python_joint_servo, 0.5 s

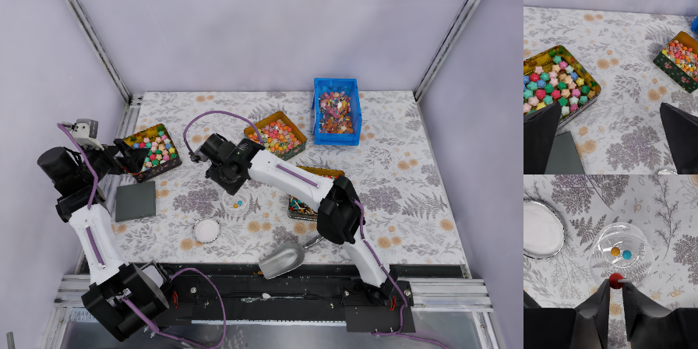R joints 57 128 122 -59 -1 -1, 273 119 119, 22 36 -91, 85 -53 -1, 13. L joints 36 60 50 -10 52 1, 318 377 269, 93 -29 -21, -23 -94 26, 98. Camera -157 3 960, 50 2 -87, 1 -100 -2
right.servo_j([0.987, 2.242, 2.128, -1.026, -0.014, -0.015])
right.gripper.move(0.013)
left.servo_j([0.625, 1.049, 0.879, -0.173, 0.912, 0.010])
left.gripper.move(0.098)

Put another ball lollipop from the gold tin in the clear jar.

right.servo_j([0.980, 2.369, 2.105, -0.963, 0.002, 0.007])
right.gripper.move(0.006)
